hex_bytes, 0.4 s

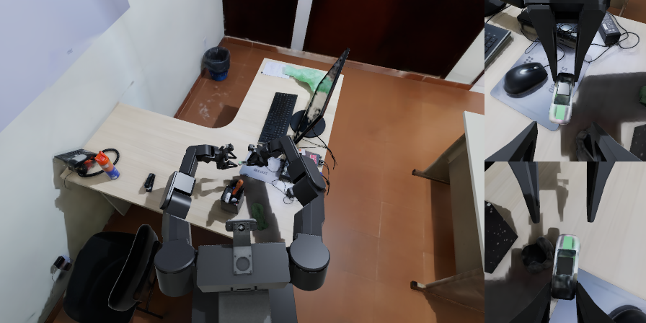R 30 1187 761, -74 67 -6, -8 1 100, 22. L -44 1170 755, 81 59 8, 10 0 -100, 47. Camera 1321, 0 84 54, 100 1 0

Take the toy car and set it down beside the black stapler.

8118037FE800800800D768087E98407C080983B88E
